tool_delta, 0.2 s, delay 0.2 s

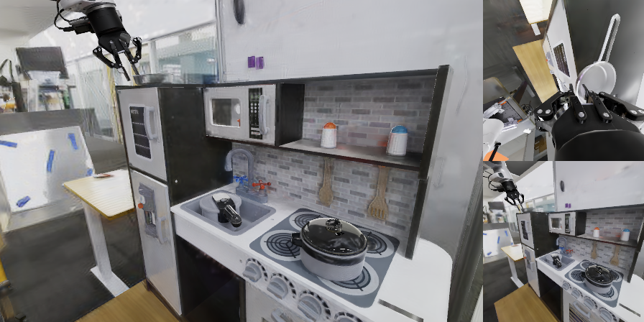R -318 -60 731, 28 95 17, 80 -33 50, 26. Camera 405, -1 27 96, 100 2 0

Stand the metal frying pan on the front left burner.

R504503503499501502474
